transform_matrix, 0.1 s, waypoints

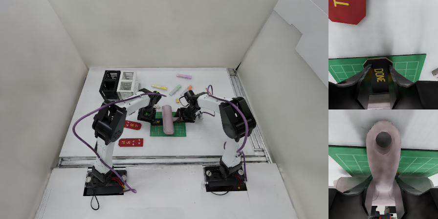R 319 -82 24, -1 34 -94, -100 -3 0, 29. L 320 72 22, 2 15 -99, 99 -13 0, 24. Camera -110 19 852, 52 -3 -85, -4 -100 0
right matrix: 0.027 -1.000 -0.005 0.319 -0.939 -0.027 0.342 -0.082 -0.342 -0.004 -0.940 0.024; gripper: 0.029
left matrix: 0.125 0.992 0.018 0.320 0.980 -0.126 0.155 0.072 0.156 -0.002 -0.988 0.022; gripper: 0.024

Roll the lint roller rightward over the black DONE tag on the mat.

right matrix: 0.022 -1.000 -0.012 0.313 -0.971 -0.024 0.237 -0.126 -0.237 0.006 -0.971 0.012; gripper: 0.000
left matrix: 0.140 0.990 0.009 0.312 0.972 -0.140 0.187 0.077 0.187 -0.018 -0.982 0.004
